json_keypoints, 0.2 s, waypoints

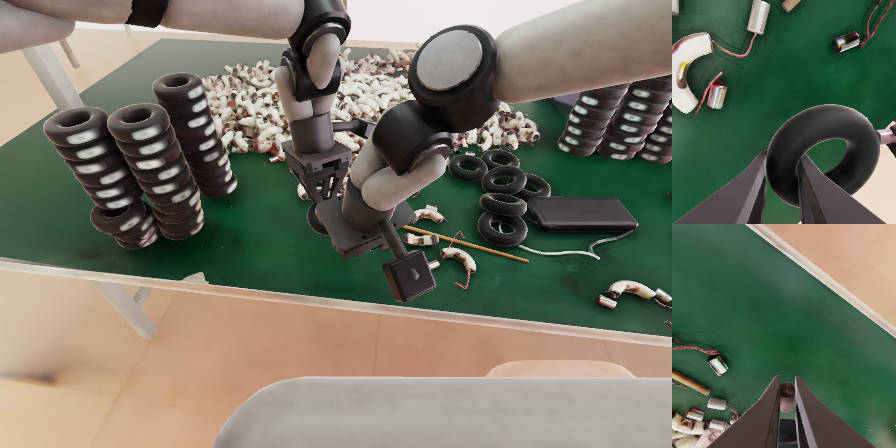R 353 33 57, 21 9 -97, -47 88 -1, 9. L 436 79 65, -21 -12 -97, -85 -46 24, 19. Base. Camera 61 59 407, 69 0 -72, 0 -100 0
{"right": {"points": [328.1, 22.1, 173.6, 359.6, 20.6, 56.9, 345.9, 46.2, 56.5]}, "left": {"points": [461.1, 93.9, 181.7, 419.7, 70.1, 69.9, 452.9, 88.0, 60.6]}, "base": [0.0, 0.0, 0.000]}

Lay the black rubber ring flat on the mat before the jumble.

{"right": {"points": [331.0, 23.6, 172.4, 359.8, 25.3, 55.5, 350.7, 43.1, 55.2]}, "left": {"points": [459.6, 94.8, 173.7, 421.5, 72.8, 61.0, 448.2, 87.2, 53.5]}, "base": [-0.1, 0.0, 0.000]}
